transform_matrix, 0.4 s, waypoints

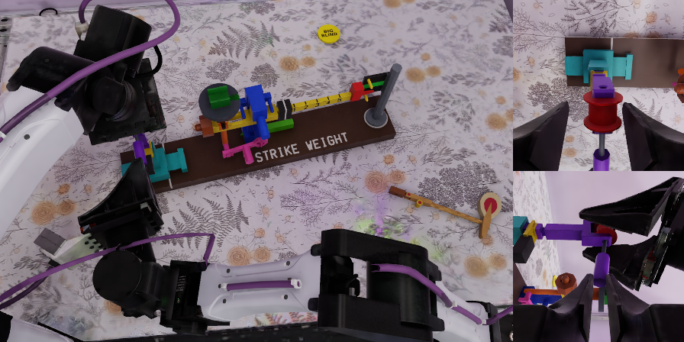R 254 178 192, 96 28 -2, 2 2 100, 14. L 333 187 186, 49 9 -86, 19 -98 1, 51. Camera -47 19 813, 42 -2 -91, -7 -100 -1
right matrix: -0.282 0.017 0.959 0.254 0.959 0.024 0.281 0.178 -0.019 1.000 -0.023 0.192; gripper: 0.014
left matrix: 0.848 0.191 0.494 0.333 0.167 -0.982 0.091 0.187 0.503 0.005 -0.864 0.186; gripper: 0.051

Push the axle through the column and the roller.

right matrix: -0.278 0.015 0.960 0.261 0.960 0.028 0.277 0.180 -0.023 0.999 -0.022 0.189; gripper: 0.000
left matrix: 0.848 0.191 0.494 0.333 0.167 -0.982 0.091 0.184 0.503 0.005 -0.864 0.186; gripper: 0.058
